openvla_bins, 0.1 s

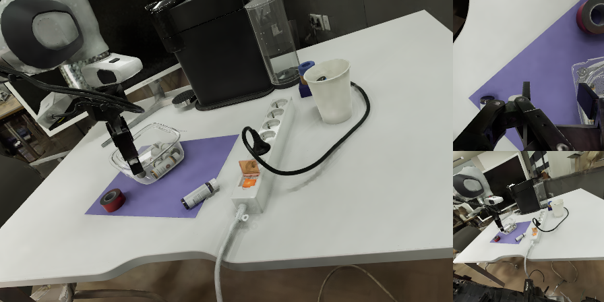R -185 24 629, 25 84 48, -42 -35 84, 57. Camera 374, -38 -77 -52

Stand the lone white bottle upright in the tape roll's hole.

137 126 124 126 126 132 149
